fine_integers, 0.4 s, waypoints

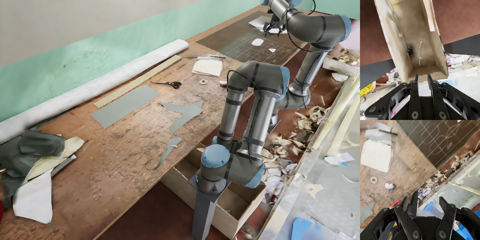R 246 -714 357, -1 0 -100, -70 -72 0, 87. L -36 -2 -185, 0 0 -100, -26 -97 0, 28. Camera -257 819 962, 48 -54 -69, -75 -67 0
24615,-71378,35715,29107,-11777,-88,8734,-3554,-202,-18470,-31112,4055,35,2814

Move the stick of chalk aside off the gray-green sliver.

24616,-71378,35703,29110,-11768,-88,8760,978,322,-3300,-31144,4056,-17,2812
